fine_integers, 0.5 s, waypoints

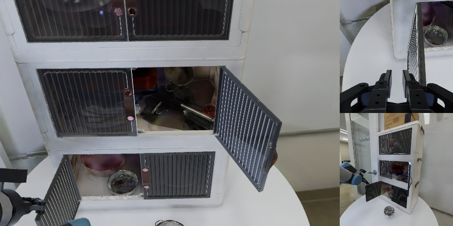R 680 225 251, 61 -15 -78, -25 -97 0, 16. Camera 167 -9 947, 73 -13 -67, -18 -98 -1
68030,22517,25146,28686,-3611,10130,1636

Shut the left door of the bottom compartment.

66644,19338,25104,28573,-3599,10326,1637
